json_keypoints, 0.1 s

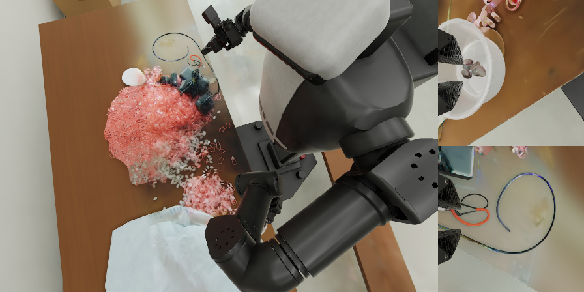R 134 -553 113, 36 -53 -77, -83 -56 0, 25. L 187 298 48, 22 30 -93, -81 59 0, 20. Camera 299 184 943, -9 -27 -96, -95 31 0
{"right": {"points": [90.9, -489.1, 204.9, 152.8, -540.4, 113.0, 115.3, -565.7, 113.0]}, "left": {"points": [160.9, 261.0, 158.8, 171.1, 309.5, 47.6, 203.5, 285.6, 47.5]}}

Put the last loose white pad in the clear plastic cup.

{"right": {"points": [90.9, -489.2, 205.0, 153.5, -540.0, 113.2, 115.1, -566.0, 113.1]}, "left": {"points": [157.1, 255.1, 175.1, 167.2, 303.4, 63.9, 199.9, 279.4, 63.8]}}
